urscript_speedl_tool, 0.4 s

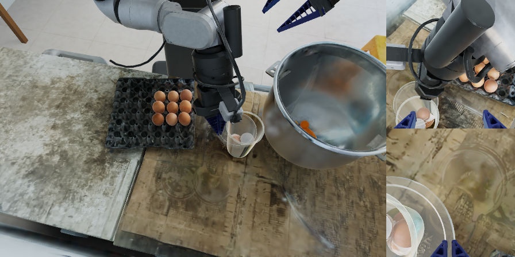R 73 620 307, 17 86 -48, -94 0 -34, 6. L 163 351 430, -71 64 -29, -38 0 93, 58. Camera 783, 0 89 46, 100 0 0

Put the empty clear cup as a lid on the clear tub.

speedl(in_tool([-0.016, -0.067, 0.005, 0.00, -0.03, -0.01]), a=5) # right
rq_move(255) # right
speedl(in_tool([0.000, 0.000, 0.000, 0.00, 0.00, 0.00]), a=5) # left
rq_move(111) # left
